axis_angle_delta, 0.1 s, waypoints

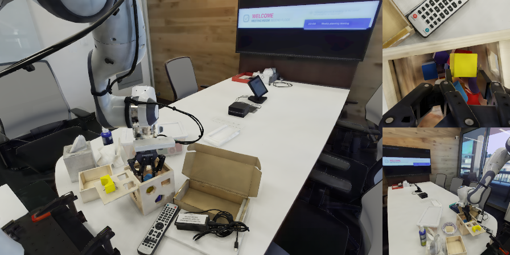R 454 30 104, -22 -17 -96, -88 45 13, 38. Camera 75 -490 636, 69 56 -45, 62 -78 -2

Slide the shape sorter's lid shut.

position: -1.5 0.5 6.4; rotation: -0.05 -0.03 -1.00 5.8; gripper: 3.8
